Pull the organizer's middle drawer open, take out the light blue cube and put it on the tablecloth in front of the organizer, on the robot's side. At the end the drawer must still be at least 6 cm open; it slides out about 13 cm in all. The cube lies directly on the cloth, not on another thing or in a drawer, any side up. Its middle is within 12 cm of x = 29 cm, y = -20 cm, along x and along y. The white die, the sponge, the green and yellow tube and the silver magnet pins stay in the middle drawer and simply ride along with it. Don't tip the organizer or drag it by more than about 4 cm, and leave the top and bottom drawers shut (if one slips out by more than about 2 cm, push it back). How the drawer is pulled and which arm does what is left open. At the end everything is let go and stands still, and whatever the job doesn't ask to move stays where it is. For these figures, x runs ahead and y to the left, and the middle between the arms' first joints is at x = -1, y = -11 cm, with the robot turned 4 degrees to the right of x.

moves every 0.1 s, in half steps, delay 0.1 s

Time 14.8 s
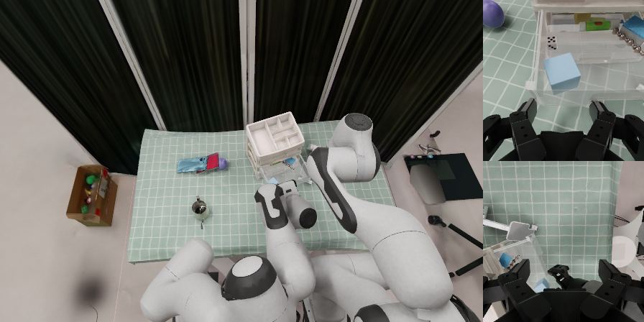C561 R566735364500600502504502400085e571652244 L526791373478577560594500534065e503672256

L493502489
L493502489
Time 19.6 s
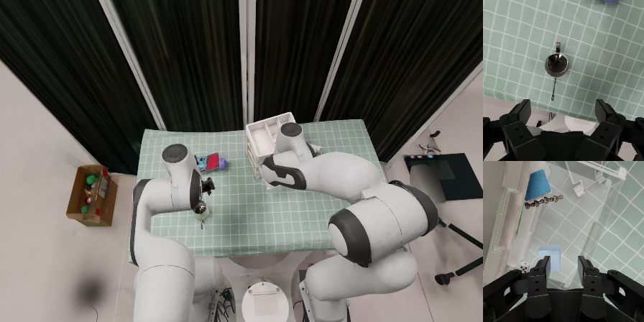C561 R530774385500600500563500423035e563645293 L448747348502600502594497533080e454659229

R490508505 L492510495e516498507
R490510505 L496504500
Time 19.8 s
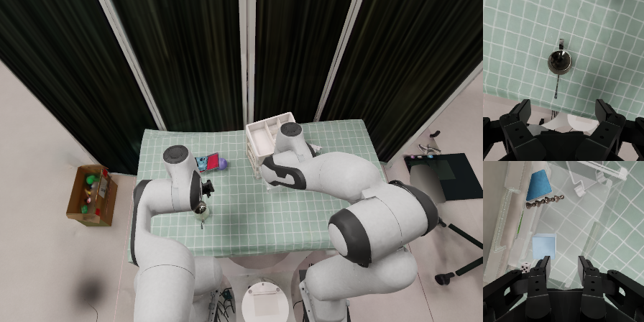C561 R530774385500600500563500423035e563645294 L447748347501600500594499533080e455659229

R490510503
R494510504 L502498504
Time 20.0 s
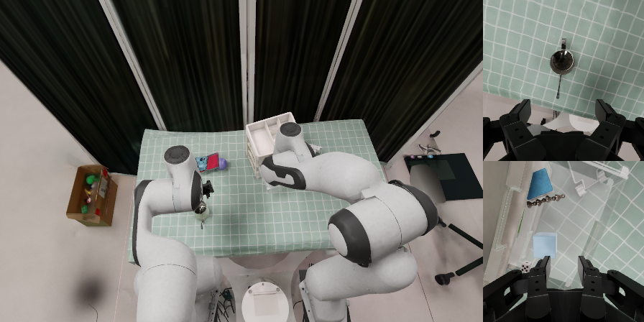C561 R529774385500600500564500423035e563645294 L446749347499600500594501534080e456659229

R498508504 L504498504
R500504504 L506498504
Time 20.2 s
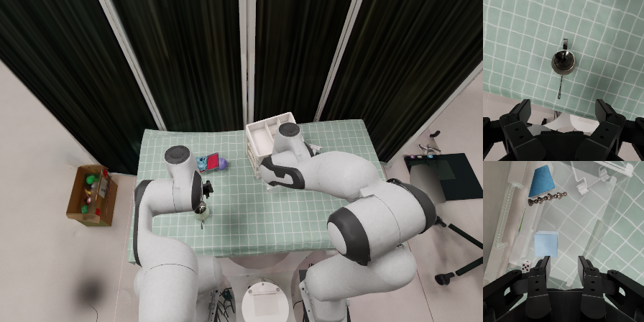C561 R529775385500600500564500423035e563645295 L446749347499600500594501534080e456659229

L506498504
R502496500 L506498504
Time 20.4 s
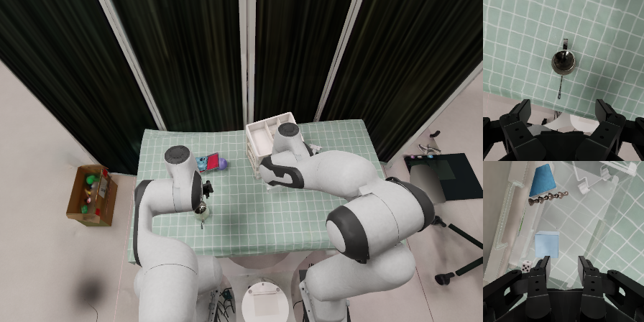C561 R528776385500600500564499424035e562645296 L446749347499600500594501534080e456659229

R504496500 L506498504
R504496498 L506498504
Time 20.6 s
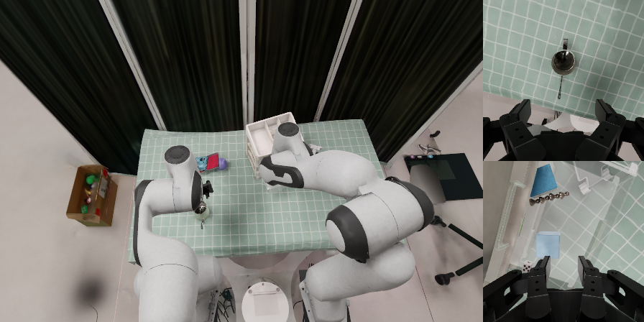C561 R528776386500600500564500424035e562645296 L446749347499600500594501533080e456659229

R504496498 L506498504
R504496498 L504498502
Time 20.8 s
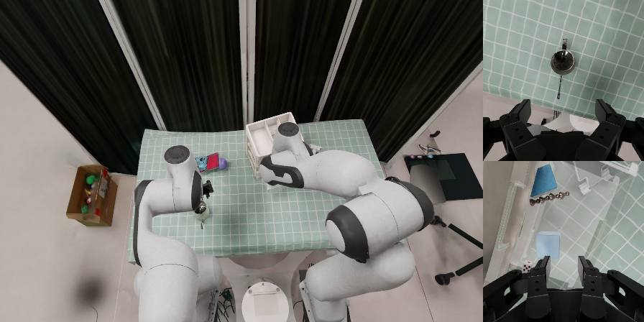C561 R528776386500600500564500424035e562645296 L446749347499600500594501534080e456659229

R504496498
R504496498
